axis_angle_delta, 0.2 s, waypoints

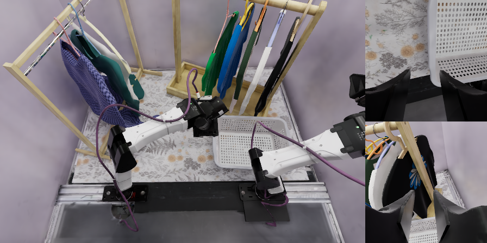R 174 -427 546, 99 -16 3, -14 -95 -27, 29. L 200 -61 195, 38 -25 -89, -7 -97 23, 46. Camera -191 30 943, 52 2 -86, 0 -100 -2

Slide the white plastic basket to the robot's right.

right position: -0.7 -0.1 -0.9; rotation: 0.32 0.95 0.03 0.9; gripper: 3.0
left position: -0.8 0.5 2.5; rotation: -0.58 -0.79 0.21 2.7
